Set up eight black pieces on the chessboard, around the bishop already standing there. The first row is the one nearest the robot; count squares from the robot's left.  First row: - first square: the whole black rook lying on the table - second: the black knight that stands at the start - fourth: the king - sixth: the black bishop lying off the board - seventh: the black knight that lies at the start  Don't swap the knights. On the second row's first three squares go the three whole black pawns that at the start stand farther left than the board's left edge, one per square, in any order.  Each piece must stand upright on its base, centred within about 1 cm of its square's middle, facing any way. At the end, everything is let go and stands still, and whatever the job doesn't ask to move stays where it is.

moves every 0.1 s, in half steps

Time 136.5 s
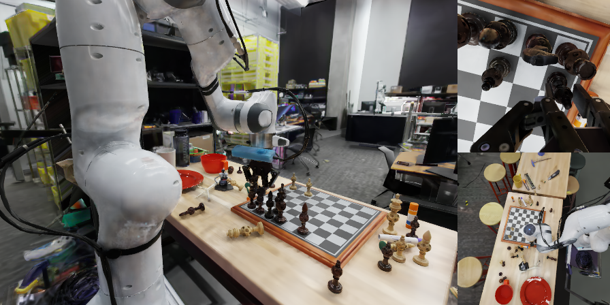C514 R527587434498600499417499556027e467456357

hold
R502494506
R503492508
R503494508
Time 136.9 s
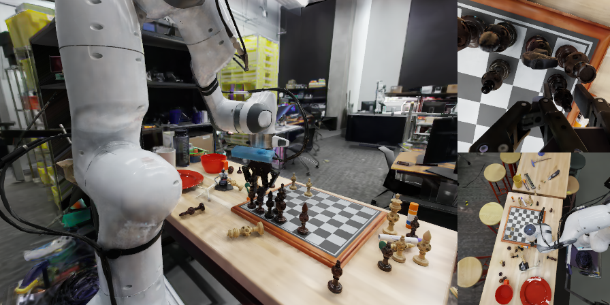C514 R527587433498600498417499556030e467456357

R502494506
R502498506
R501500504
R501500504
R501488504
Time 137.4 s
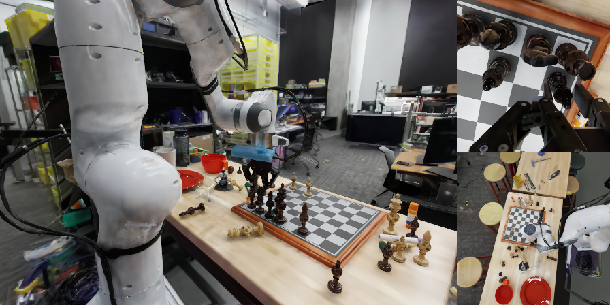C514 R527586434499600499417499556030e466456356

R501478504
R500446503
R496420498
R495402504
